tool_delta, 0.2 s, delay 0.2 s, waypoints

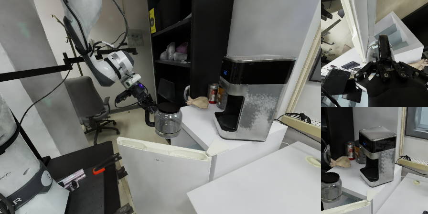R -61 300 608, 53 83 -15, 24 3 97, 30. Camera 416, -3 42 91, 100 7 0

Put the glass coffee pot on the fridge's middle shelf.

R544525518502495507471
